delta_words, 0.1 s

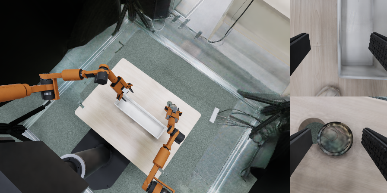R 221 1177 209, 23 80 55, 92 0 -38, 63. L -113 1053 264, 32 92 -24, -61 0 -79, 71. Camera 1202, 0 97 24, 100 0 0

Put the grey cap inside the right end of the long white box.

R down 4 tipnear 7 tipleft 3 open 2 L right 0 open 1
